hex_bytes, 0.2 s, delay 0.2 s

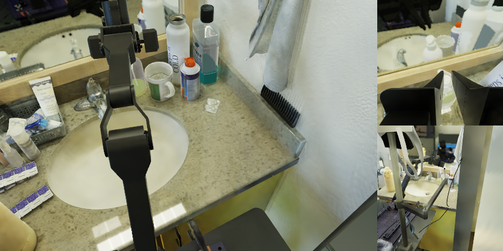R -193 519 749, -15 53 83, 98 -1 19, 12. Camera 725, -1 77 64, 100 1 0

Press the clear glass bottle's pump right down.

7E37FE6BD7FF8087FE83A
